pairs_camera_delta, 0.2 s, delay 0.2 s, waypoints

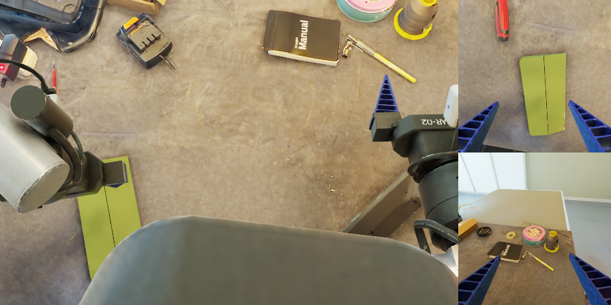R 259 -95 731, -2 -84 55, 100 -3 0, 103. L -223 54 834, 1 16 99, 99 -16 1, 103. Camera 902, 0 -29 -96

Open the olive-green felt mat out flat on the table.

L: position x=+12 y=+19 z=-5 rotation rx=-4.6 ry=-0.8 rz=-1.8
